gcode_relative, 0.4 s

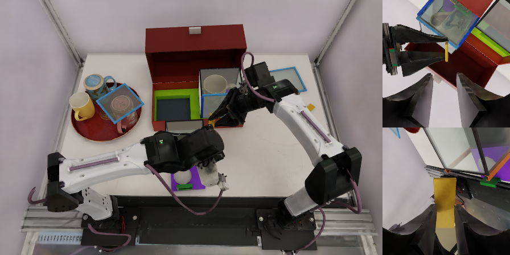R 268 -54 244, 14 69 -71, -39 -62 -68, 25. L 200 -23 286, 57 -41 -71, -17 79 -60, 33. Camera -174 9 981, 49 2 -87, 1 -100 -1

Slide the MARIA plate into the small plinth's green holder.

T1 G91 G1 X0.9 Y0.0 Z-0.2 A-0.1 B-0.1 C-0.2 S0.0
T2 G91 G1 X0.3 Y-0.1 Z-0.2 A0.0 B0.0 C0.0 S33.5
